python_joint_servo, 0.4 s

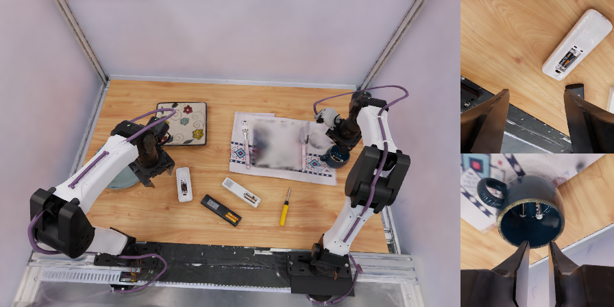R joints -13 115 97 -64 -5 -66, 385 -415 98, 14 4 -99, 79 -60 9, 16. L joints -21 83 69 -72 -9 -66, 224 213 136, 11 12 -99, 71 -70 0, 58. Camera -106 -17 937, 47 1 -88, 4 -100 1
right.servo_j([-0.225, 2.007, 1.691, -1.123, -0.082, -1.144])
right.gripper.move(0.016)
left.servo_j([-0.368, 1.452, 1.206, -1.254, -0.154, -1.149])
left.gripper.move(0.058)

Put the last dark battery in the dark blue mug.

right.servo_j([-0.421, 1.816, 1.545, -1.053, -0.418, -1.119])
